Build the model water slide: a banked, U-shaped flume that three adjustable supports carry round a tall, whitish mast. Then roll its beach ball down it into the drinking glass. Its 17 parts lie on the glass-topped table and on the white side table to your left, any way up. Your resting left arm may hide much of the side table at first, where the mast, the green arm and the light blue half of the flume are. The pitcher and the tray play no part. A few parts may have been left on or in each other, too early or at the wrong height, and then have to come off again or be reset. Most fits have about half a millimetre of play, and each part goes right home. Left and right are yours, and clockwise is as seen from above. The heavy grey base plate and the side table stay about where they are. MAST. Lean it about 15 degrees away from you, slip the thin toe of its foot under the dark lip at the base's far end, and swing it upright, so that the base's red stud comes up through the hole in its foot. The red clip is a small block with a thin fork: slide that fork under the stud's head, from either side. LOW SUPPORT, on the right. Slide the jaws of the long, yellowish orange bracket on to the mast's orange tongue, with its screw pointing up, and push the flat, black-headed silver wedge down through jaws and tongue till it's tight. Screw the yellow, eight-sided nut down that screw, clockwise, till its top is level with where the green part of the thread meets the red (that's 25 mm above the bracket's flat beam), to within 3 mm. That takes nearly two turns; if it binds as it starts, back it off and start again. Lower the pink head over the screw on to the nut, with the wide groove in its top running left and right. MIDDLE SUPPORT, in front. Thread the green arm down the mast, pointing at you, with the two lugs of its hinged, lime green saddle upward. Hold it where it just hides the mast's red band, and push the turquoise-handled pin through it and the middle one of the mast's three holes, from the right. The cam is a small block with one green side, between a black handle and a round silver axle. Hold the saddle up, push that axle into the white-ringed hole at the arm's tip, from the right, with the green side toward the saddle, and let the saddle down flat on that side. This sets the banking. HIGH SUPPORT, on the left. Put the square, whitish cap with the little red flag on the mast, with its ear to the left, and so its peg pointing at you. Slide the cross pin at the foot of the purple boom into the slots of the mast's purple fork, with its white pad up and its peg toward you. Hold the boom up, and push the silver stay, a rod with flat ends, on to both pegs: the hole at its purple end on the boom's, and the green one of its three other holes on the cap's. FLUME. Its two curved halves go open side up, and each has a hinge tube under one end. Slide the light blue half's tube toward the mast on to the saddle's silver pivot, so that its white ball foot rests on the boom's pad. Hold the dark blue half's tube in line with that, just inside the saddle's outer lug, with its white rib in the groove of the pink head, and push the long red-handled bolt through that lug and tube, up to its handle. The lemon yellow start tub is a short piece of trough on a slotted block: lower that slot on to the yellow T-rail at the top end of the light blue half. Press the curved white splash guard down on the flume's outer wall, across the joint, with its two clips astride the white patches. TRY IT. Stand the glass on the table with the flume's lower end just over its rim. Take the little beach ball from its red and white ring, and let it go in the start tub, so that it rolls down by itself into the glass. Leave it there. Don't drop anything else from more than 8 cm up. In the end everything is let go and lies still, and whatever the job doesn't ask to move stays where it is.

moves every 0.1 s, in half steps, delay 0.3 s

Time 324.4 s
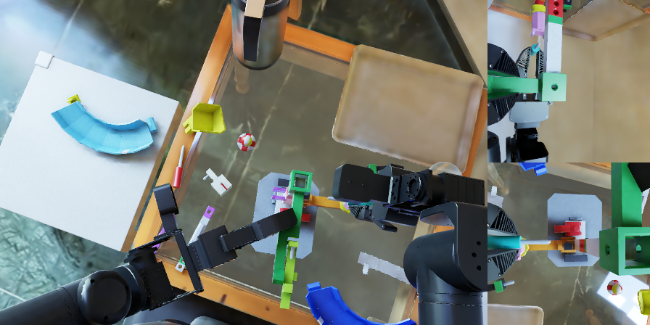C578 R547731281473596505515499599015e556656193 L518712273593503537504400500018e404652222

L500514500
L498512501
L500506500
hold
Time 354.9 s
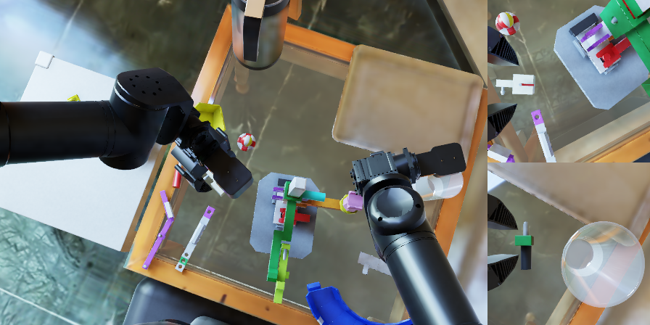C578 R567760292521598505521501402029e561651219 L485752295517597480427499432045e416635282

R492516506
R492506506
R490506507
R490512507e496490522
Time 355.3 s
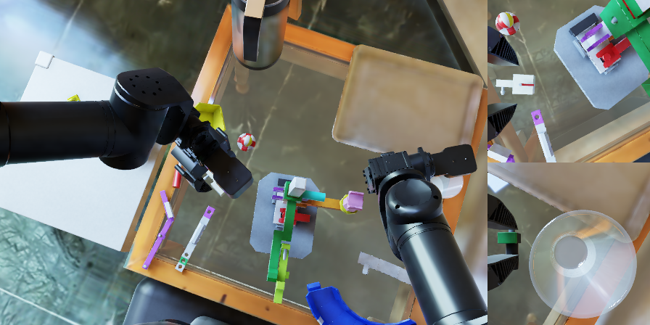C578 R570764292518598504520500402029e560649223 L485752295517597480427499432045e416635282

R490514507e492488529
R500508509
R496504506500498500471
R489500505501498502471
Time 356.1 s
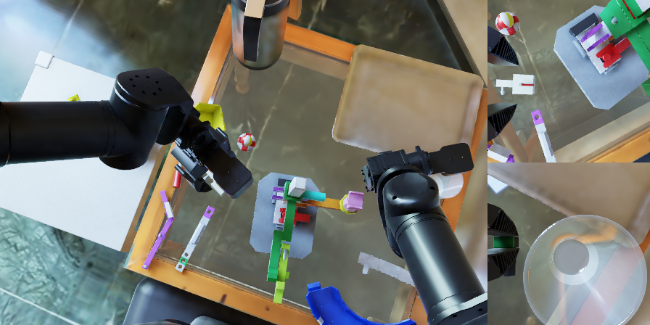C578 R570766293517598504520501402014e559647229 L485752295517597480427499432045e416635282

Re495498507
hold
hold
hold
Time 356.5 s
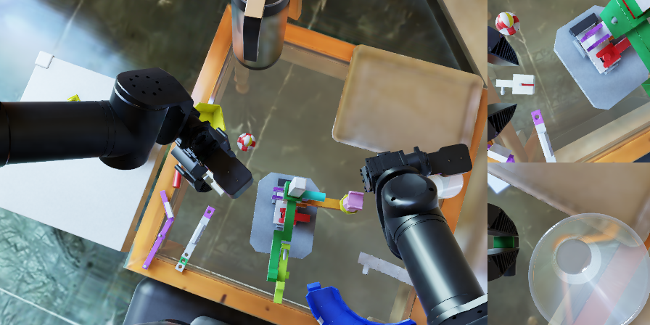C578 R569766293517598504520501402014e559647228 L485752295517597480427499432045e416635282

hold
R500472500
R503444501
R515456477504508494490
R511480456504512491490
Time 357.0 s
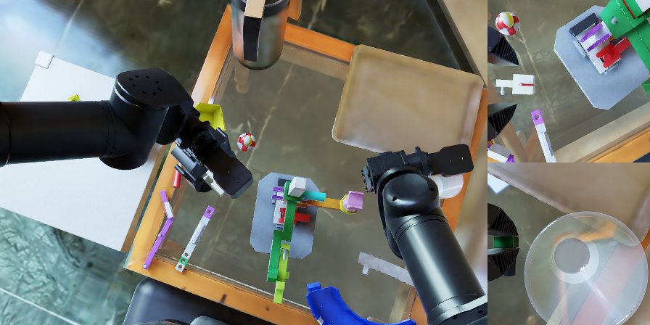C578 R569765293517599504520500402014e560648227 L485752295517597480427499432045e416635282

R501496445501512493490
R506496472500508496490
R504508487501504497490
R508518489
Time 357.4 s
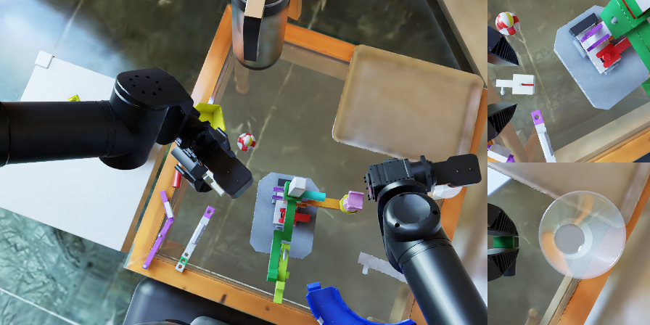C578 R571759287521598504514501401014e566650215 L485752295517597480427499432045e416635282

R502522486501504497490
R495518491
R493512495e499498507
R496512497
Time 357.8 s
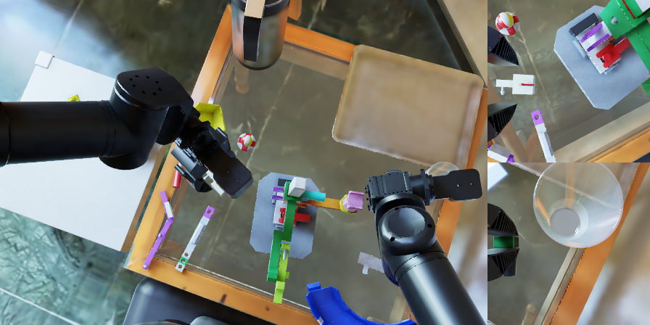C578 R573761283524597503510501401014e565651212 L485752295517597480427499432045e416635282

R506510504
R505512502
R494514505
R491508505
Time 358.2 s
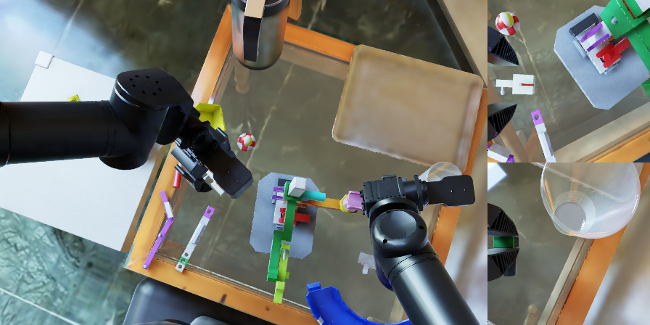C578 R572764281524597503510501400014e564651213 L485752295517597480427499432045e416635282

R495502503
R496500505
R496500505
R494500505
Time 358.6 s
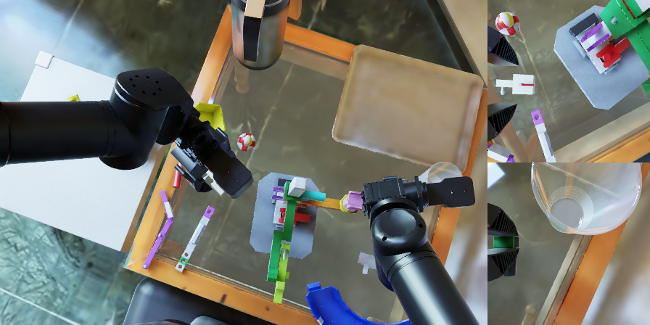C578 R573766281525597503510501400014e563651215 L485752295517597480427499432045e416635282

R492498506
R495498503
hold
hold
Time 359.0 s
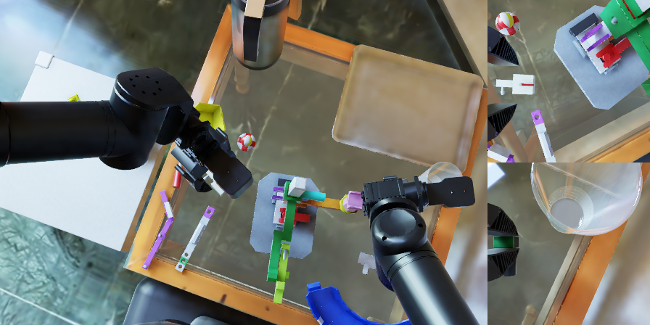C578 R572766281525597503510501400014e563651215 L485752295517597480427499432045e416635282

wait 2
R502502499500500500517
R502502499500500500517
R500500500500500500514
R498500501500500500506
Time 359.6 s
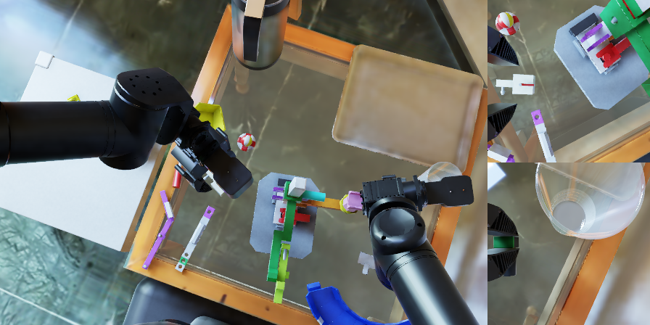C578 R572766282524597504510501400014e563651215 L485752295517597480427499432045e416635282

hold
hold
hold
hold
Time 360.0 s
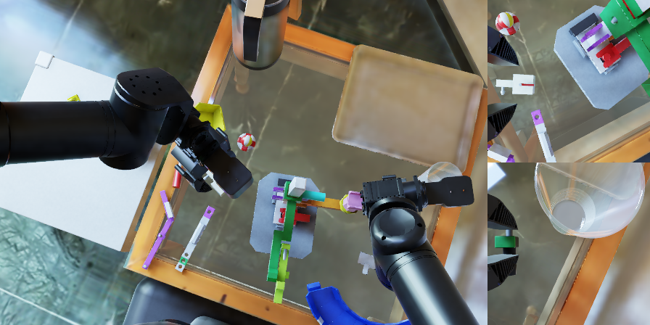C578 R572766282524597503510501400029e563651215 L485752295517597480427499432045e416635282

R496482500
R493464499
R494456496
R493456495500502496500
R495474498
R504494498
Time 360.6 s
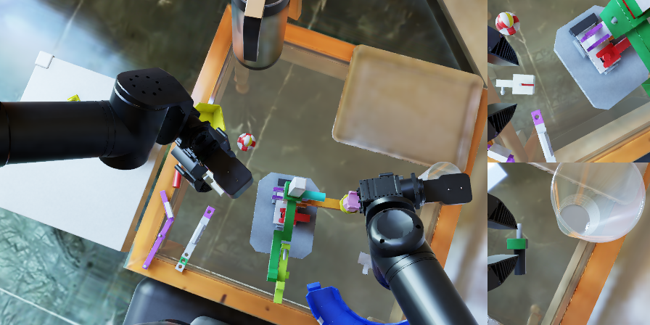C578 R569761282524597503510501400029e564652213 L485752295517597480427499432045e416635282

R512500494
R512500494
R511500495
R511500495
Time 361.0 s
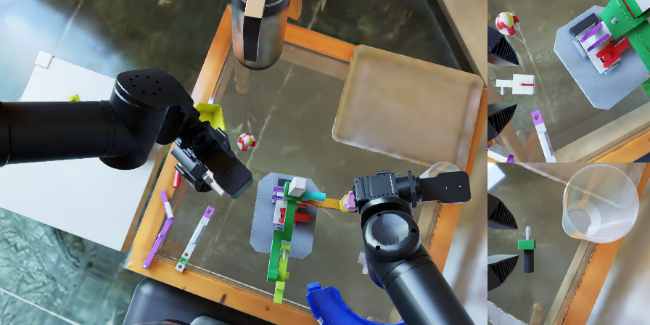C578 R567757282525597503509501400029e565652210 L485752295517597480427499432045e416635282

R507500496
R505500497
hold
hold
hold
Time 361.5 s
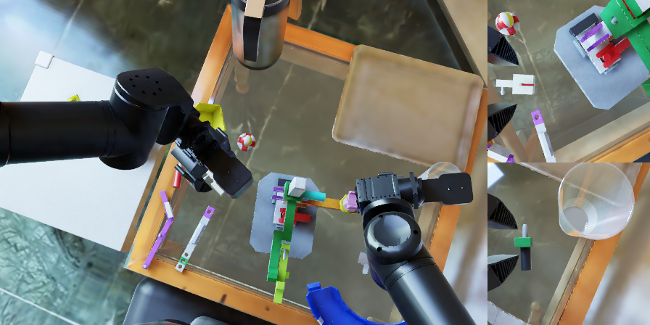C578 R568757281525597503509501400029e566652210 L485752295517597480427499432045e416635282

hold
R504516500499500498500
R507528501500500496500
R498528505500500496500
R494522505
R496518506
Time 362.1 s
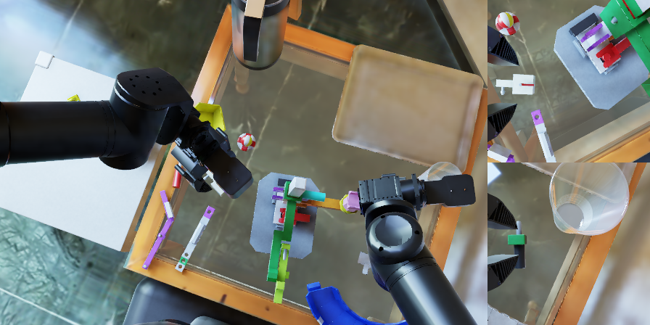C578 R571759281527596502508500400029e565652211 L485752295517597480427499432045e416635282

R496516505
R492514506
R492514506
R493512508
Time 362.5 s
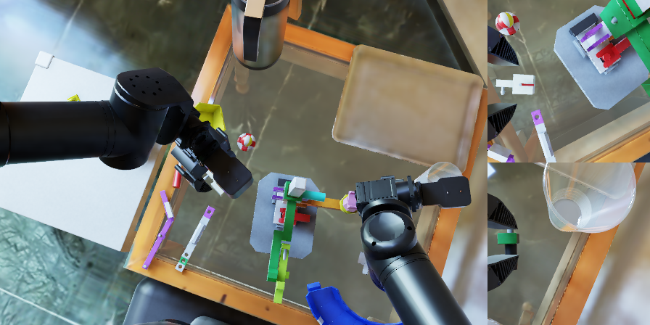C578 R572763280529596502508500400029e562652214 L485752295517597480427499432045e416635282

R492510506
R490506507501500502471
R488502506501500502471e501496511
R487502505501500502480e502496508
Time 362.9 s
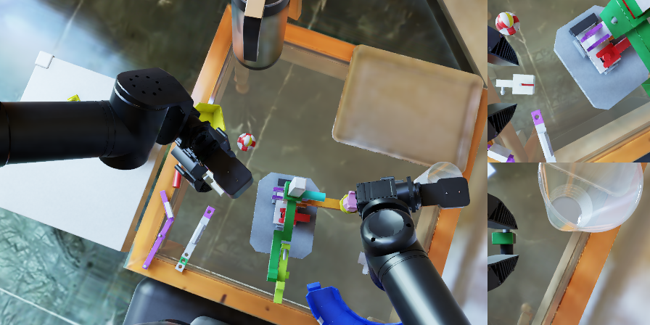C578 R573766281529596502508500400029e561652216 L485752295517597480427499432045e416635282

R493502499498498501488
R495502498499500503488
R495502498501500502488
R495502498
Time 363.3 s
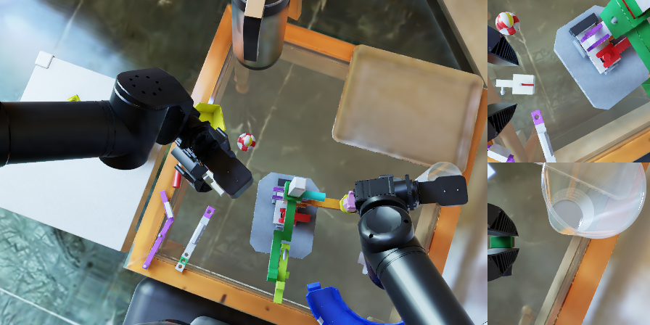C578 R572766282529596502508500400014e561651218 L485752295517597480427499432045e416635282

R496502497
R496502497
R496502497
R497502499
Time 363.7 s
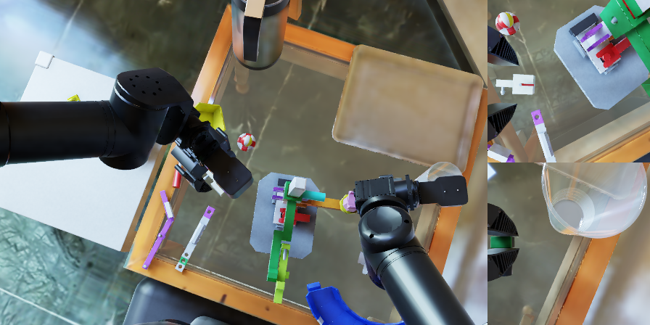C578 R572766282529596503508500400014e561651217 L485752295517597480427499432045e416635282

R497502499
R496502497
R496502497
R497502499
R497502499
R496502497
R496502497
R497502499
R497476499
R499450498
R513454495501510497490
R518470486503522496490
R513498486501516497490
R512516492501508497490
R503518501
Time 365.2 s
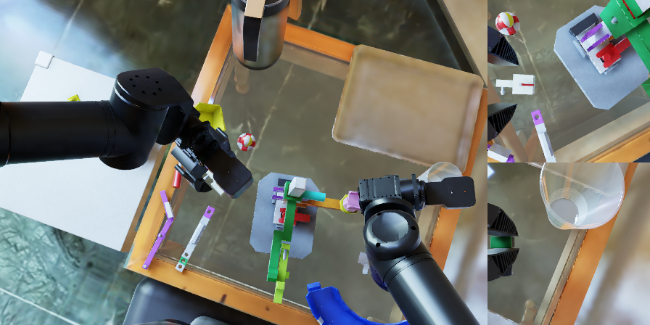C578 R572759280529596500503499400014e565651213 L485752295517597480427499432045e416635282

R494514505501504502490
R499508507
R497506508
R496508509
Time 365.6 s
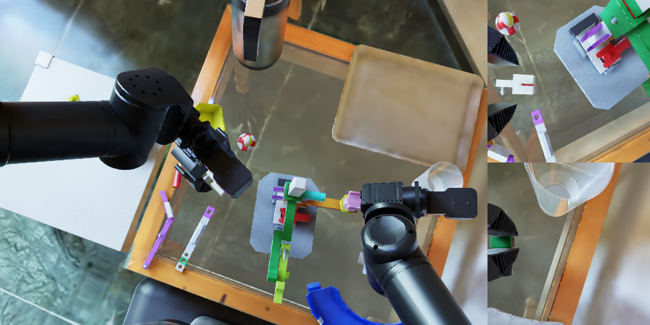C578 R574762277530595498497499400014e563652213 L485752295517597480427499432045e416635282

R494512510
R497508511
R496502509
R497498508
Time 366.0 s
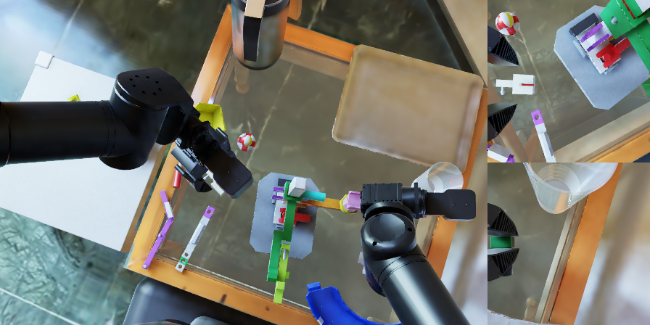C578 R575765276530595498497499400014e562652214 L485752295517597480427499432045e416635282

R496496509e505496509
R496496509
R502496508
R507496505
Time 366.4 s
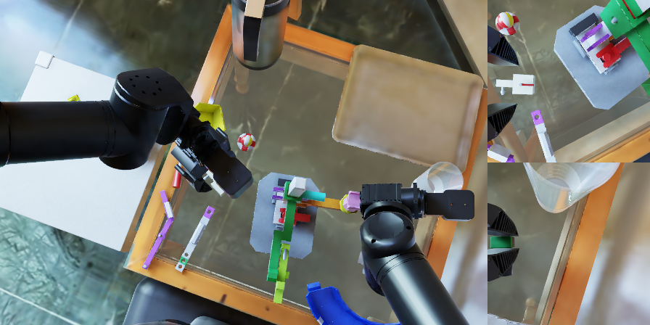C578 R574766276530595498496499400014e561652215 L485752295517597480427499432045e416635282

R505498504
hold
hold
hold
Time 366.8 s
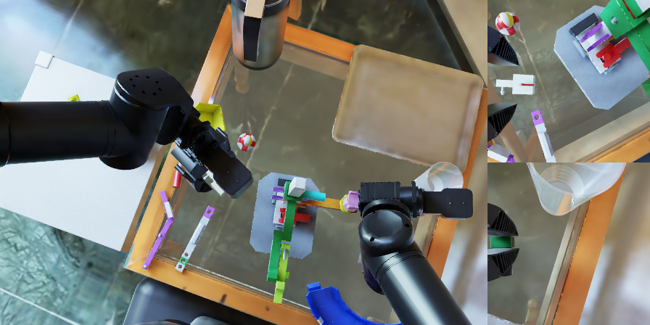C578 R574766277530595498496499400014e561652216 L485752295517597480427499432045e416635282

hold
R500500500500502500516
R500500500500502500516
R498500501500500500514
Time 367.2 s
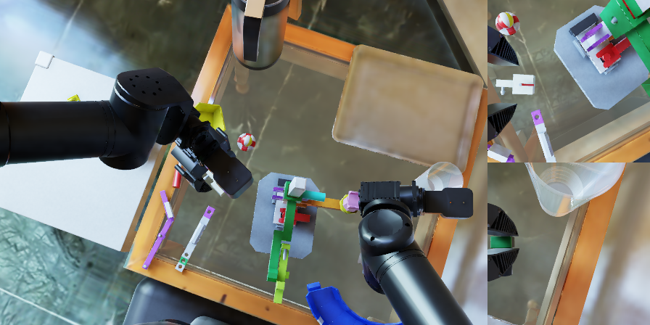C578 R574766278530595498496500400014e561651216 L485752295517597480427499432045e416635282

R496500502500500500506
hold
R496500502
R495500503
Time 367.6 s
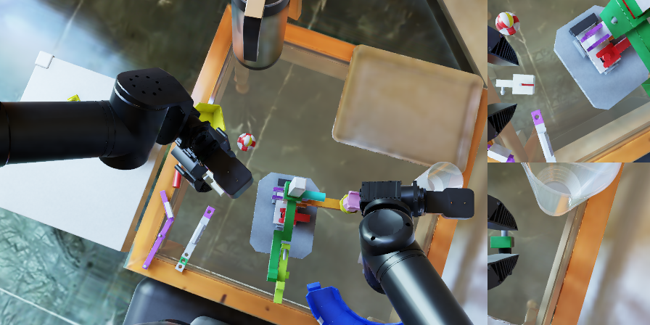C578 R575766277530595498496499400028e561651217 L485752295517597480427499432045e416635282

R494500501
R489480501
R485458501
R487456496503500505500
R485464492503500510500
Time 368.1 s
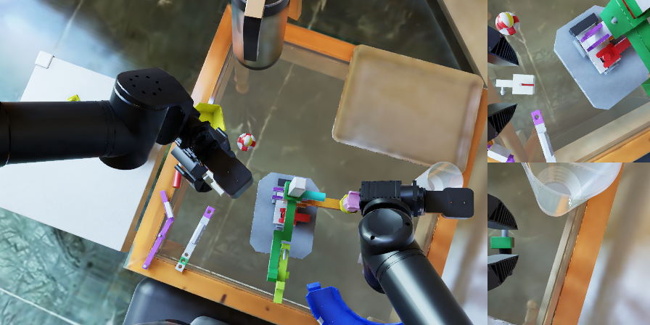C578 R574765278530595498495499400029e562651216 L485752295517597480427499432045e416635282

R494482492501500506500
R503494496
R508500494
R511500495
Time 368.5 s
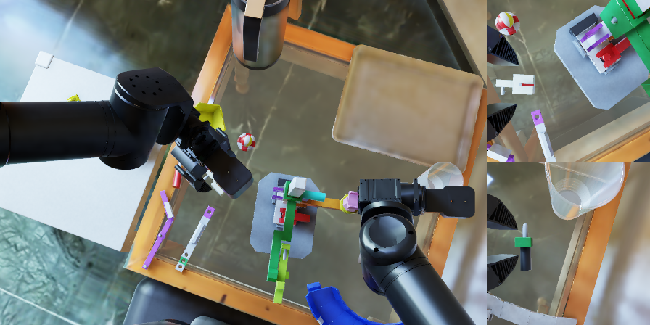C578 R569757278526597500496501400029e566651211 L485752295517597480427499432045e416635282

R511500495
R509500495
R504500495
R503500496
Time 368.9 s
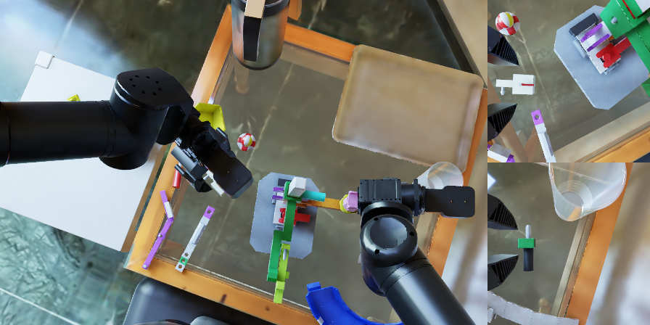C578 R569757278525597500496501400029e567651210 L485752295517597480427499432045e416635282

hold
hold
hold
hold
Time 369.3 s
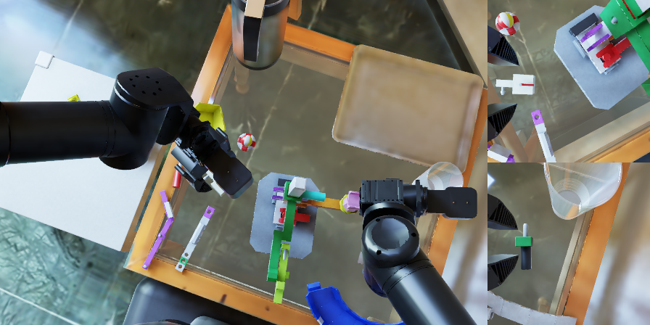C578 R570757277526597500496501400029e567651210 L485752295517597480427499432045e416635282

R504516500499502498500
R509528500498502496500
R501528506500502496500
R497522508
R496518505
R496516505
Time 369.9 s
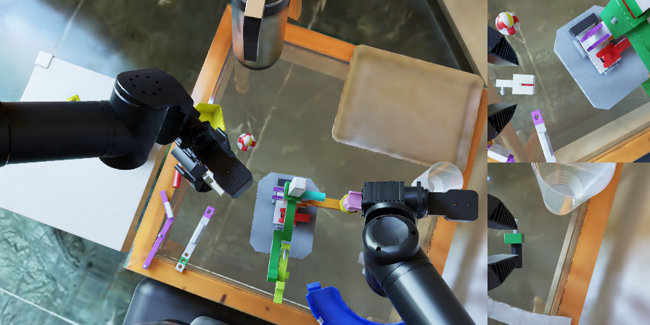C578 R572760277528596498494500400029e566651212 L485752295517597480427499432045e416635282

R493514508
R493512508
R495512507
R494512505
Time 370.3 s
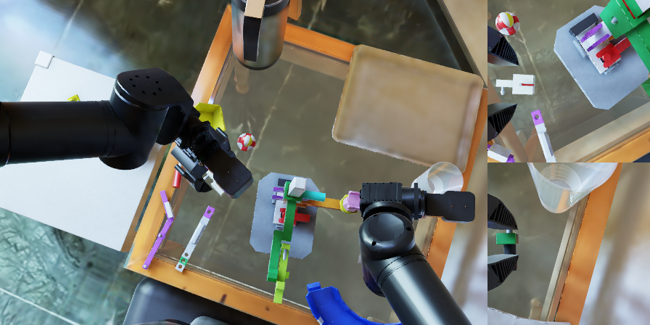C578 R573764276529596498494500400029e563652214 L485752295517597480427499432045e416635282

R492506506500498500472
R490500507500498500472
R488502506501498502480
R489502501501498502488
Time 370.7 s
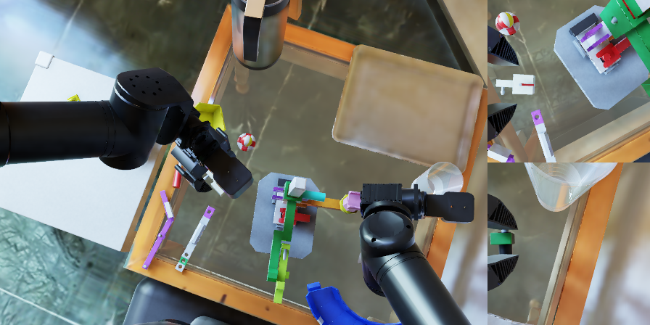C578 R574766277529596498494500400025e561652216 L485752295517597480427499432045e416635282

R489502501501498502488
R489502501501500502488
R493502499
R493502499
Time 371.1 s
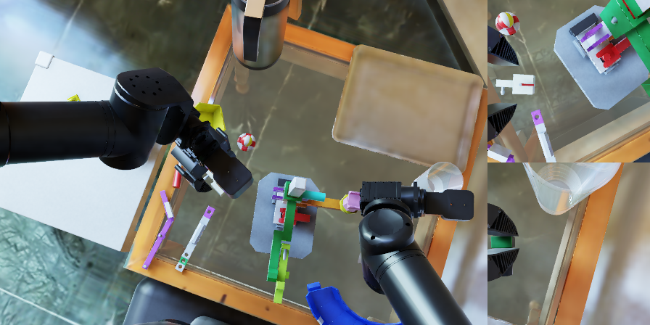C578 R574766277529596498494500400014e561651217 L485752295517597480427499432045e416635282

R494502501e504496507
R494502501e504496507
R494502501
R493502499
R494502501
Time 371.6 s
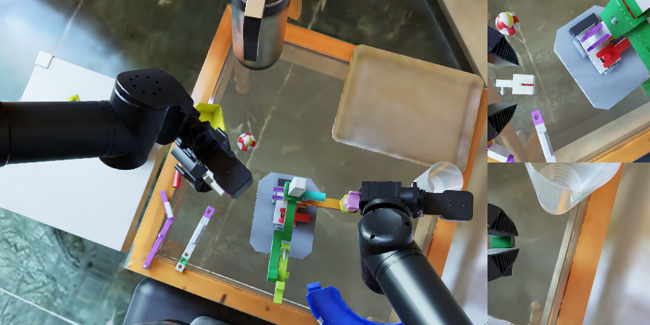C578 R574766278529596498493501400014e561651217 L485752295517597480427499432045e416635282

R494502501
R493502499
R495502498
R496502500
R496502500
R495502498
R497478499
R500454500
R514456488503498496490
R512474476504496495490
R506490472
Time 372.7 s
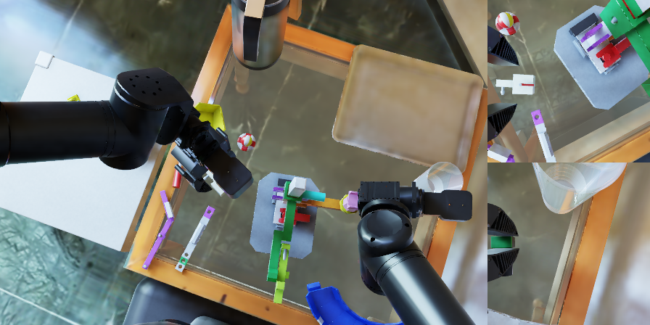C578 R573763277528596498493500400014e563651215 L485752295517597480427499432045e416635282

R503506489
R504516503
R499520503
R493514508
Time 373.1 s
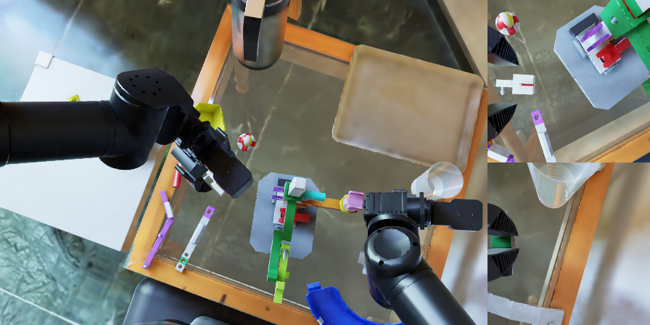C578 R575759273530595500495501400014e569651209 L485752295517597480427499432045e416635282

R496512506
R495510507
R495512507
R495512507
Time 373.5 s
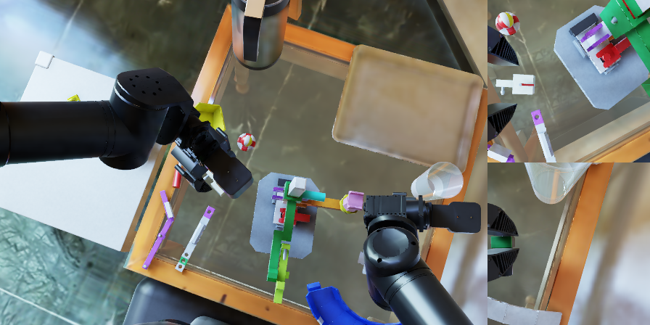C578 R576763272531595500495501400014e567651210 L485752295517597480427499432045e416635282

R495506507
R495500507
R496498509
R495498507
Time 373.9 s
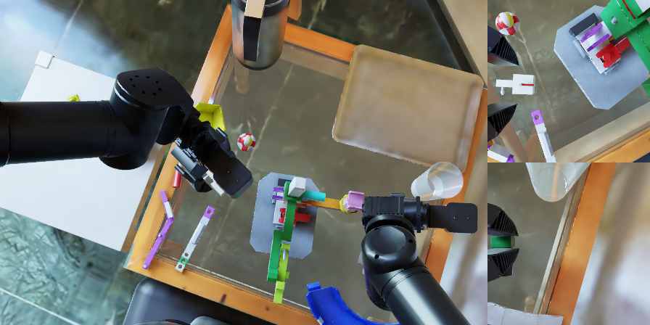C578 R576766272531595500495501400014e565652211 L485752295517597480427499432045e416635282

R495498507
R493498508
R495498507
R498498505
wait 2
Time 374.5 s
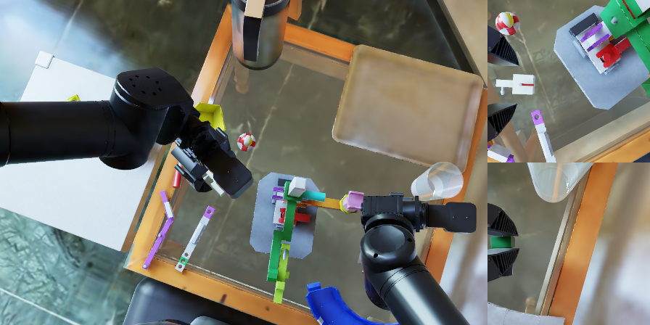C578 R575766273530595500495501400014e565652212 L485752295517597480427499432045e416635282

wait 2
R500500500502500499516
R500500500502500499516
R498500496500500500514
R501500497500500500506
hold
